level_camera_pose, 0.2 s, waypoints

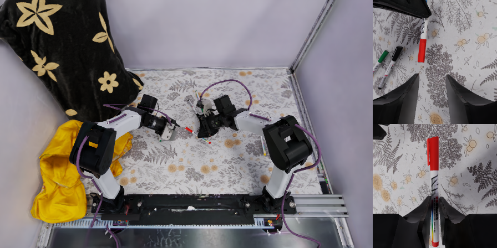R 48 908 472, -71 68 16, 57 44 69, 9. L -59 882 480, 82 57 -5, -40 50 -77, 33. Camera 972, -1 87 50, 100 2 0
R512727368429568516557544569009 L485720370582557495460550423033

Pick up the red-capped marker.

R508723365421562503541549577000 L486719369579561497459550424046
